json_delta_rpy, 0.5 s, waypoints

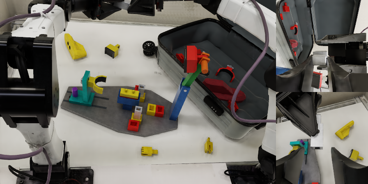R 397 105 327, 18 96 -22, 97 -21 -11, 49. L 400 150 327, 60 -78 -17, 8 -15 98, 22. Camera -252 190 710, 63 -15 -76, -8 -99 13

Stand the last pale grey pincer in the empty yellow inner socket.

{"right": {"position": {"x": 1.6, "y": 11.9, "z": 0.9}, "rotation": {"roll": 0.5, "pitch": -0.1, "yaw": 0.0}, "grip": 0.50}, "left": {"position": {"x": 0.0, "y": -0.1, "z": 0.0}, "grip": 0.00}}
